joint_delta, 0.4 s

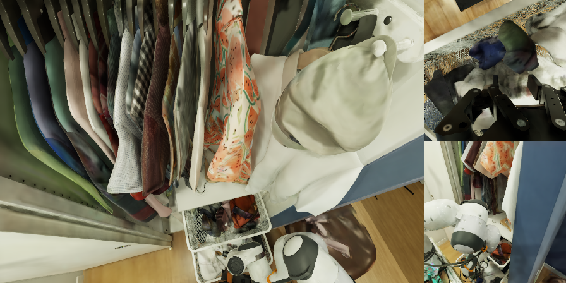R joints -60 70 16 -129 -150 148 120, 247 -121 -265, 7 -14 -99, 36 93 -10, 49. Camera 298 13 1036, 47 -10 -88, -20 -98 1

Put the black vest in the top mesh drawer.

R529456489481602496473501
